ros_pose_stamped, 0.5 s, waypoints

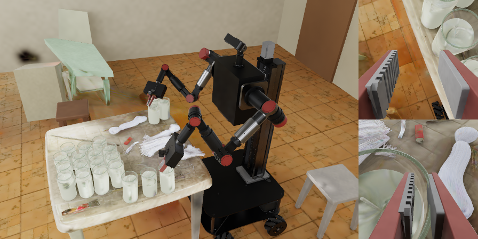R 437 -380 140, 60 55 -59, 68 -74 1, 10. L 574 364 259, 47 -15 -87, -31 -95 -1, 31. Camera 875 1408 1265, -29 -77 -56, -94 35 0
right_pose: {position: {x: 0.4369, y: -0.3802, z: 0.1404}, orientation: {x: -0.829, y: -0.325, z: -0.425, w: 0.163}}
right_gripper: {position: 0.0099}
left_pose: {position: {x: 0.5737, y: 0.3641, z: 0.2587}, orientation: {x: 0.954, y: -0.153, z: 0.254, w: 0.037}}
left_gripper: {position: 0.0314}

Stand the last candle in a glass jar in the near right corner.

right_pose: {position: {x: 0.4232, y: -0.3835, z: 0.1745}, orientation: {x: -0.829, y: -0.325, z: -0.425, w: 0.163}}
right_gripper: {position: 0.0319}
left_pose: {position: {x: 0.5737, y: 0.3638, z: 0.2565}, orientation: {x: 0.954, y: -0.153, z: 0.253, w: 0.042}}
left_gripper: {position: 0.0319}
